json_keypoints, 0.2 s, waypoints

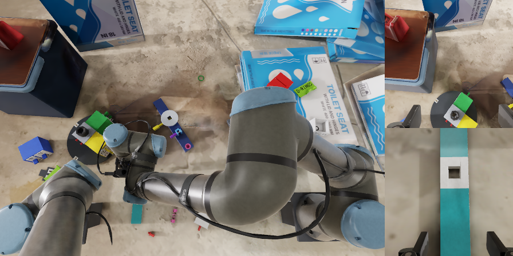R 184 242 60, -26 1 -97, 1 100 0, 69. L 370 506 609, 49 -1 -87, 2 -100 2, 87. Camera 75 7 945, 33 -1 -94, -1 -100 1
{"right": {"points": [214.9, 240.9, 176.3, 183.2, 197.4, 60.3, 184.1, 286.0, 60.6]}, "left": {"points": [311.9, 507.3, 714.3, 371.5, 452.8, 610.6, 369.0, 560.2, 608.4]}}

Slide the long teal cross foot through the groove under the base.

{"right": {"points": [210.9, 240.2, 166.2, 179.2, 196.5, 50.3, 180.0, 284.7, 50.5]}}
